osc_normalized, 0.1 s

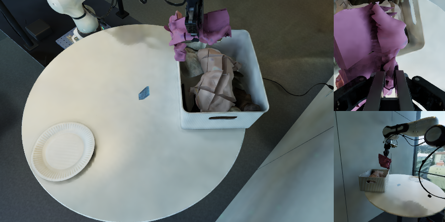R 657 -2 343, 20 -1 -98, 47 -88 10, 14. Camera 904 -405 778, -30 35 -89, 75 67 1

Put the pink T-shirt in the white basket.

[0.071, 0.013, -0.037, -0.007, -0.027, 0.024, 0.99]
